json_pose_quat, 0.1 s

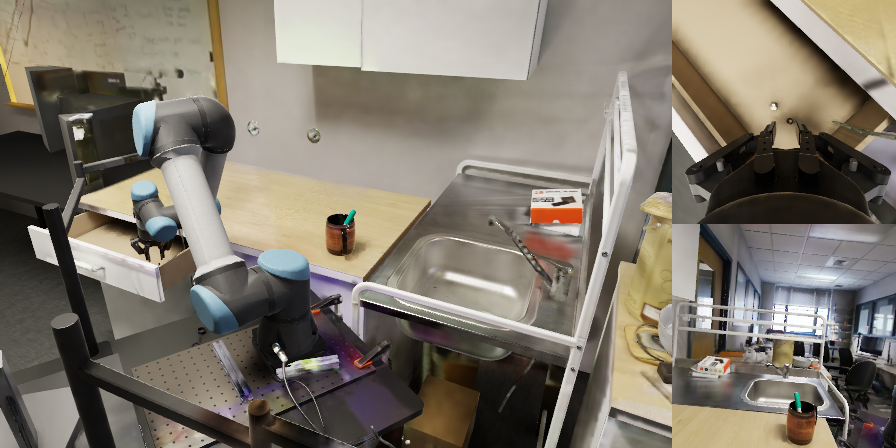R 645 182 -62, 34 -4 -94, -17 -99 -2, 31. Camera -890 395 748, 77 -46 -44, -51 -86 0
{"arm": {"position": [0.645, 0.182, -0.062], "rotation": [0.004, 0.981, -0.085, 0.174], "gripper": 0.031}}

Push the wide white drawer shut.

{"arm": {"position": [0.640, 0.196, -0.045], "rotation": [-0.010, 0.976, -0.092, 0.198], "gripper": 0.030}}
